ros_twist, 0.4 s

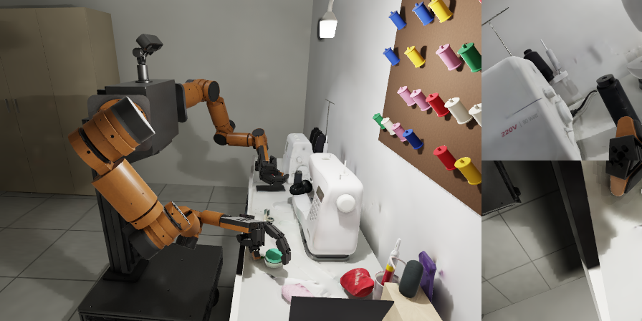R 442 -366 36, 15 -29 -94, -45 83 -33, 121, tips -97 -59 160, -157 -184 140, -133 -206 137, -38 -90 42, -19 -109 35. L 536 232 103, 93 17 -32, 23 -96 16, 53, tips -95 74 149, -105 127 153, -81 145 151, -37 91 42, -19 109 34. Camera 456 -1215 715, -10 93 -34, 99 10 0

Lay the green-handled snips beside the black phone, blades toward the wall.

right_twist: {linear: {x: -0.004, y: -0.059, z: 0.001}, angular: {x: -0.02, y: -0.01, z: -0.19}}
right_gripper: {position: 0.121}
right_thumb: {thumb_x: 0.002, thumb_y: -0.001, thumb_z: -0.001}
right_index: {index_x: 0.000, index_y: 0.000, index_z: 0.000}
right_middle: {middle_x: 0.000, middle_y: 0.000, middle_z: 0.000}
right_ring: {ring_x: 0.000, ring_y: 0.000, ring_z: 0.000}
right_little: {little_x: 0.000, little_y: 0.000, little_z: 0.000}
left_twist: {linear: {x: 0.000, y: 0.000, z: 0.000}, angular: {x: 0.00, y: 0.00, z: 0.00}}
left_gripper: {position: 0.052}
left_thumb: {thumb_x: 0.000, thumb_y: 0.000, thumb_z: 0.000}
left_index: {index_x: 0.000, index_y: 0.000, index_z: 0.000}
left_middle: {middle_x: 0.000, middle_y: 0.000, middle_z: 0.000}
left_ring: {ring_x: 0.000, ring_y: 0.000, ring_z: 0.000}
left_little: {little_x: 0.000, little_y: 0.000, little_z: 0.000}
